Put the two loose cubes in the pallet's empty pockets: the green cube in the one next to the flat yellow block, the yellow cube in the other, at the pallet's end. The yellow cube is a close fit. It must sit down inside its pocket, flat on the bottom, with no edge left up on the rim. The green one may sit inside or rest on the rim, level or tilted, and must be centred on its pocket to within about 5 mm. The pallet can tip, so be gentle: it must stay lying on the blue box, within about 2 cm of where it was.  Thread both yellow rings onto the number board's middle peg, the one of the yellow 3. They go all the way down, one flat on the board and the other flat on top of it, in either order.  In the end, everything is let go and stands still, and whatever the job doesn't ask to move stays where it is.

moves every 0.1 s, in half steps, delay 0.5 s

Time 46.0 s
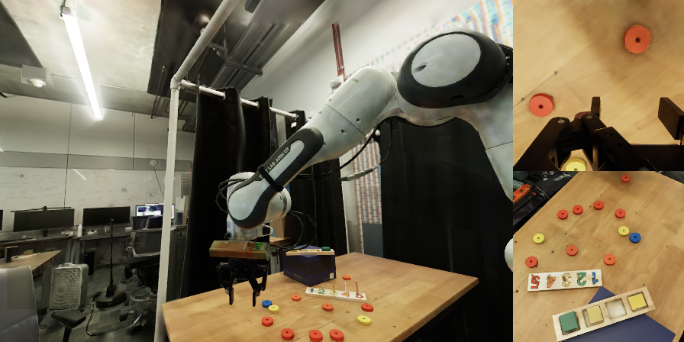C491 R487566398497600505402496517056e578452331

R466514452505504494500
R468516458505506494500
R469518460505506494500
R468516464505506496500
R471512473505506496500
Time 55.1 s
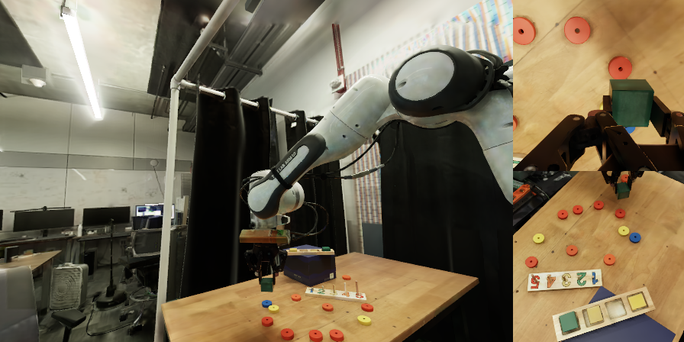C491 R507562424501600508402499520037e582452336

R541472577495494497490
R532476563495494497490
R533476567495494497490
R534474569495494497490
R539470578497494497490
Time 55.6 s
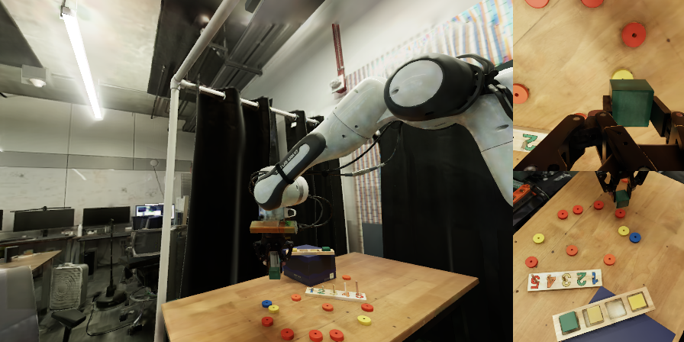C491 R514557435501600509402499520037e583453338

R530476564497496497490
R533476567496496499490
R535476571496496499490
R542470581495494497490
R533476565495494497490
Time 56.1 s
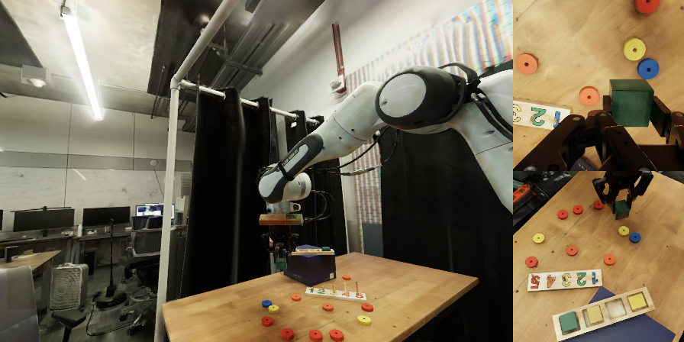C491 R521553446500600508402499519037e582454342

R533476567497494497490
R535474571497494497490
R539470580495494497490
R531476566495496497490
R534476569496496499490
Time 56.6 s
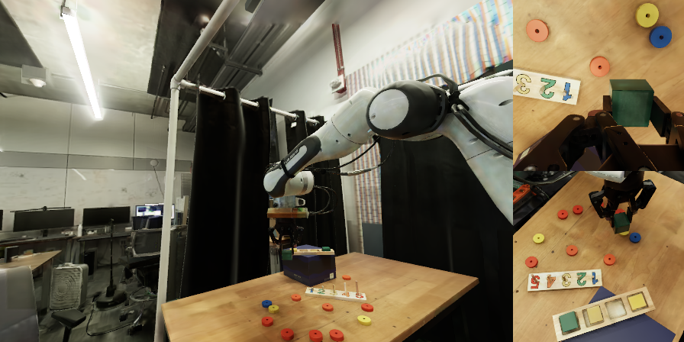C491 R529549458500600508402499519037e582457347

R535476573497494499490
R540472582497494497490
R533476565497494497490
R535484571497494497490
R536490577496494499490
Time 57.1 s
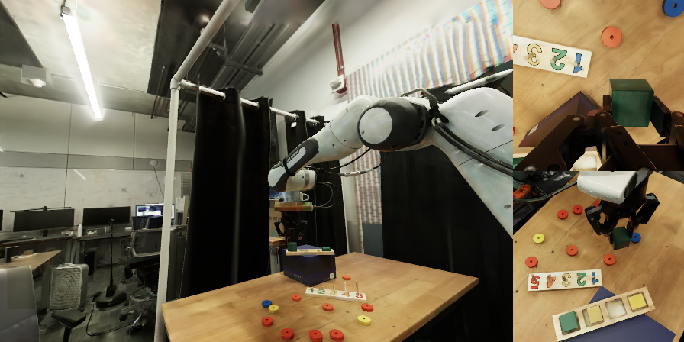C491 R536544470500600508402499519037e581461354

R544492587496494499490
R535494571497494499490
R532508568497494497490
R525516559497494497490
R522520556497494499490
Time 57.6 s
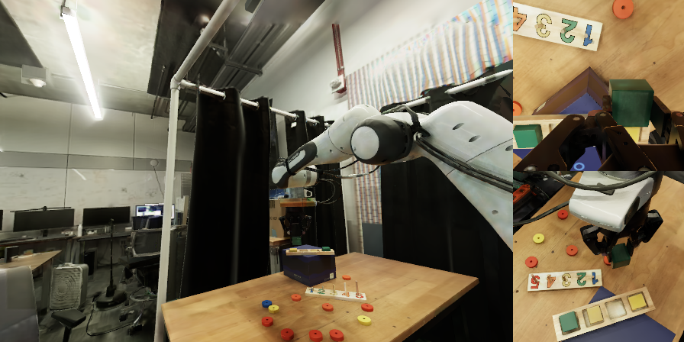C491 R543541481500600508402499518037e580466361

R521520554497494499490
R521516546497494499490
R515514533497494499490
R507514523498494501490
R503512516498494501490
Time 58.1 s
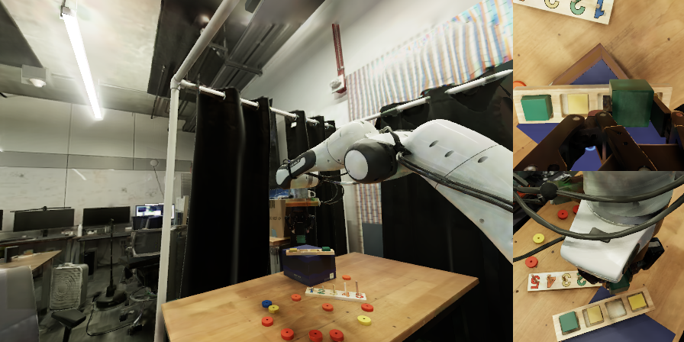C491 R550542492501600508402499518037e581474370

R502512512498494501490
R504510513
R504512513
R505510515
R502506514
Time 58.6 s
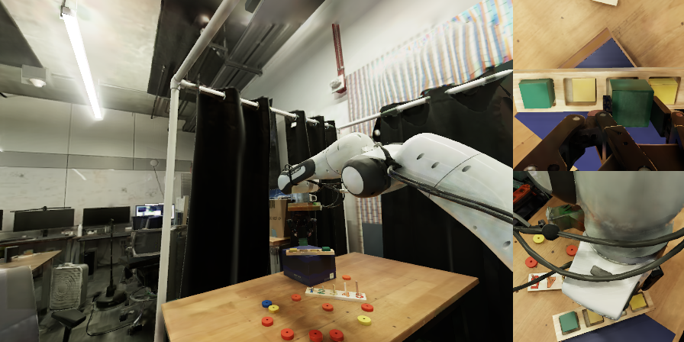C491 R553547498502600508402500518037e581481376

R502500514
R500496513
R500494513
R500496513
R501498510
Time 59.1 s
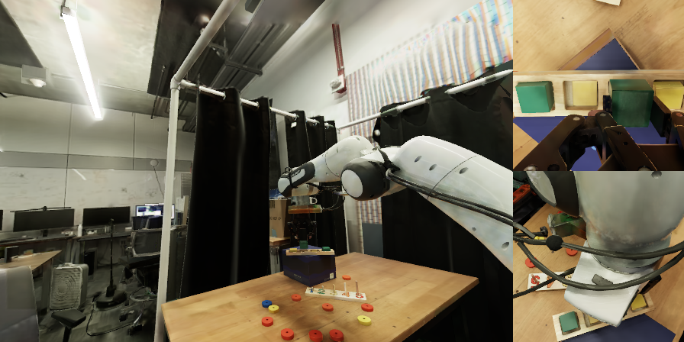C491 R554550499502600507402501518037e581483377

R502500506
hold
hold
R499498496
R500498494
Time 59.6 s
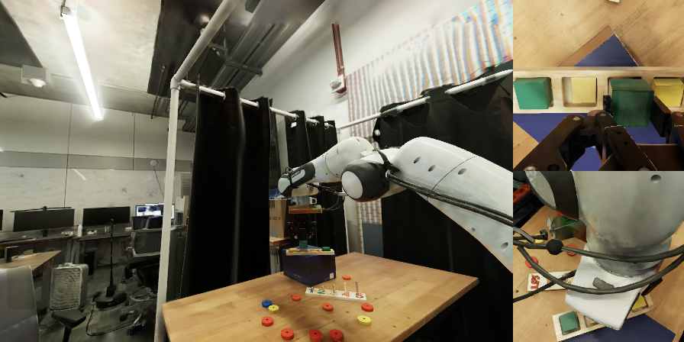C491 R554550500501600507401500517037e581483377

R501498496
hold
hold
hold
hold
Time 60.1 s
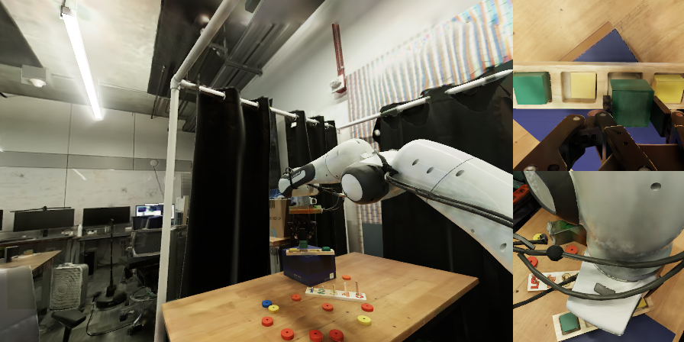C491 R554550501501600507401500515037e581485378

R502506499
R502512499
R502516499
R502516499
R500514500
R500510500
R500508500
R500508500
R500508500
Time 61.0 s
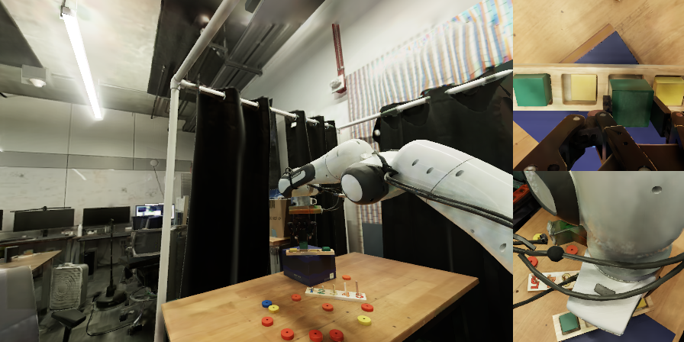C491 R554551501501600507401500515037e581485379

R500508500
R500506500
hold
R497500497
R497498497
R496496495
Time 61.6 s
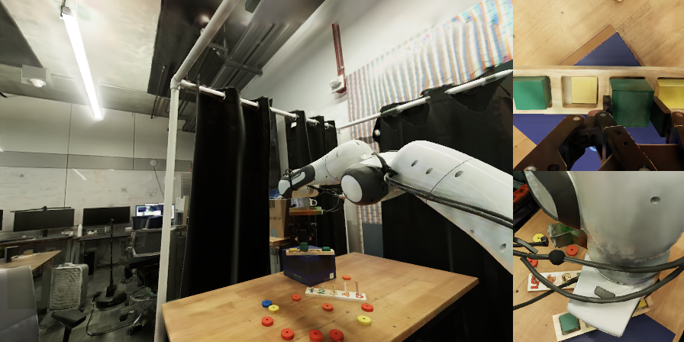C491 R554552501501600506401500516037e581485379

R498498494
R501498496
R501500497
hold
hold
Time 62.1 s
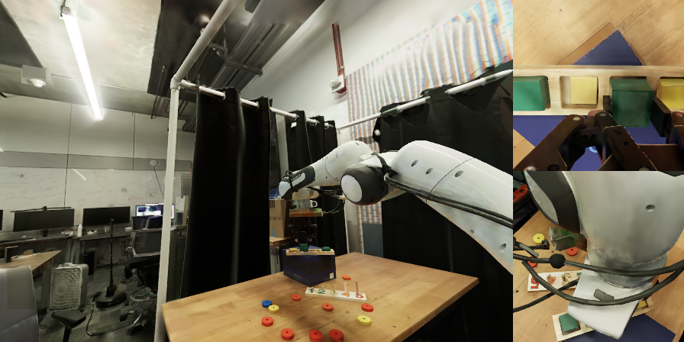C491 R554553501501600507401500516037e581485379

hold
hold
hold
hold
R501502502500500500514
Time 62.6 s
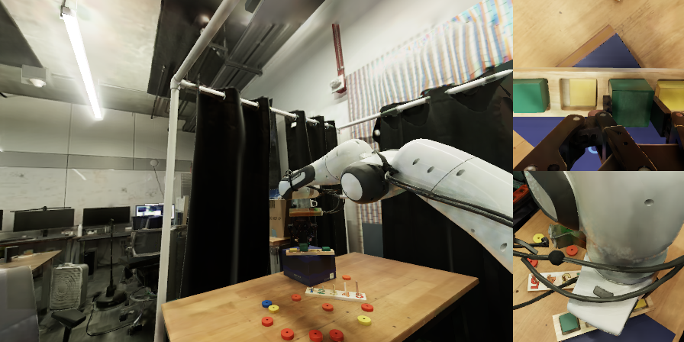C491 R554553500501600507401500516037e581484378

R501500502500500500514
R501500502500500500514
R501500502500500500508
hold
hold
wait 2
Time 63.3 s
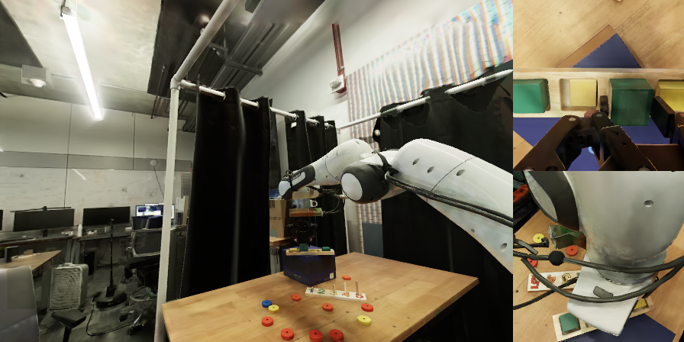C491 R554553500501600507401500516046e581484378

R496478495500498500500
R490456488499496498500
R475448466497488499500
R461448441496482499500
R453458424495478497500
R453480410494476495505
R455500403494474495505
R457512402494472495500
R475514426496480495500
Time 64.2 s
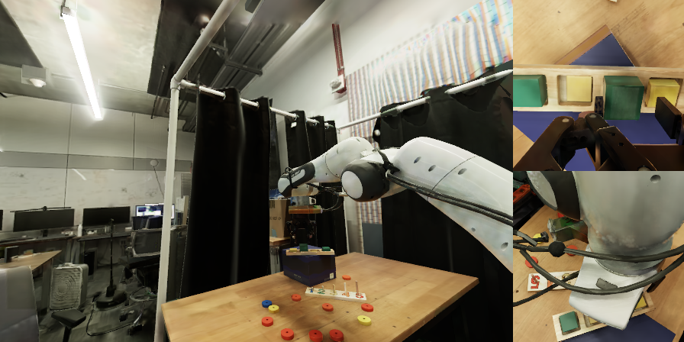C491 R551549499500600508401499512051e581482377

R479526431496482495500
R479538431499480496500
R471548427499478496500
R480538441499484496500
R477538438499482496500
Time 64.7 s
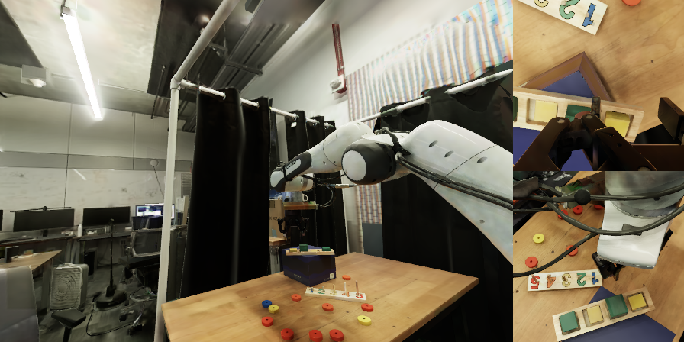C491 R540546486499600505400499497056e578474368

R474538437501480496500
R470544430501478496500
R478534444501484496500
R477534440501482496500
R475538439501480497500
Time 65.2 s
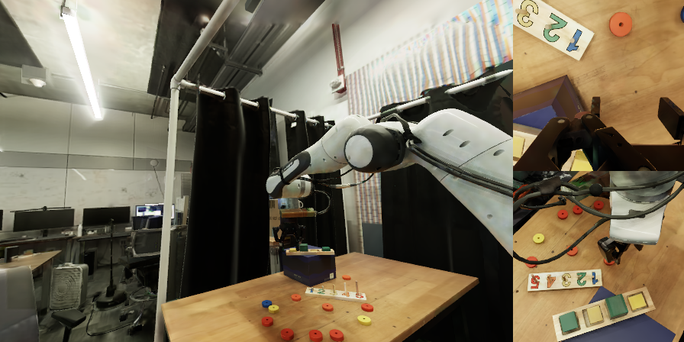C491 R534553476499600503401499486056e577469363

R470544432501478497500
R479532446501484496500
R476534444501482496500
R474536443501480496500
R468542437501478497500
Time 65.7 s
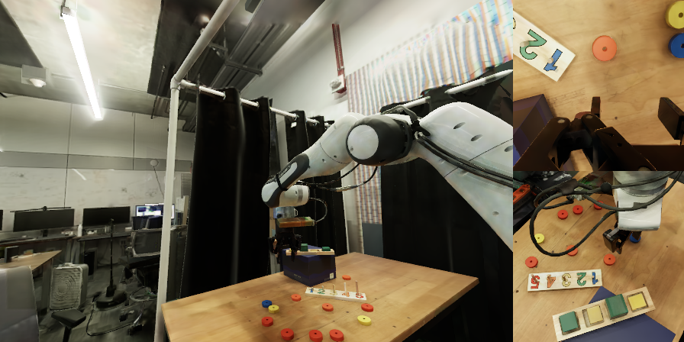C491 R527561466499600501403499475056e576466359

R476532449501482497500
R478532450501482497500
R481528453503484497500
R482528455503484497500
R483526459503486497500
